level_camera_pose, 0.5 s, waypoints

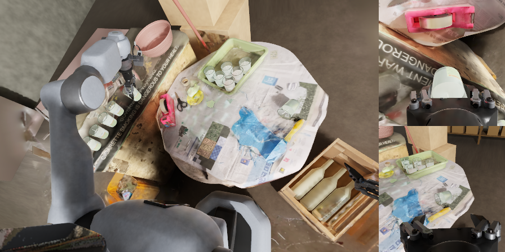R 265 561 103, -15 58 80, 98 0 18, 90. L -572 599 556, -42 90 -12, 8 -10 -99, 64. Camera 868, -33 84 42, 93 37 0
R566640276485558580598500518090 L357650389458590488508490401064

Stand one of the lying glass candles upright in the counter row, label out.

L328654398448585490520500402047
